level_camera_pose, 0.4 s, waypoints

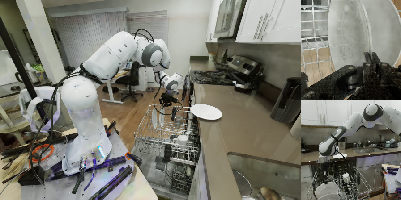R 106 549 940, -35 93 10, -90 -36 24, 5. Camera 452, -1 44 90, 100 1 0
R526637485465593510410464524005

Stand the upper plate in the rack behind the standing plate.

R526642485469595508408468524000
